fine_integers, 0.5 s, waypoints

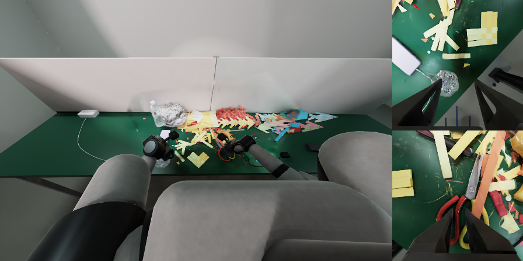R 474 -127 18, 34 27 -90, 65 -76 1, 25. L 405 214 112, 22 -26 -94, -76 -65 0, 68. Base. Camera 62 60 658, 69 0 -72, 0 -100 0
47433,-12737,1795,-27474,-10178,-6405,2543,40461,21444,11167,26880,-12362,4730,6753,0,0,0

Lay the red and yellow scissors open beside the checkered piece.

47249,-12838,1544,-27474,-10178,-6405,2556,40447,21433,11132,26882,-12266,4647,6760,1,0,3
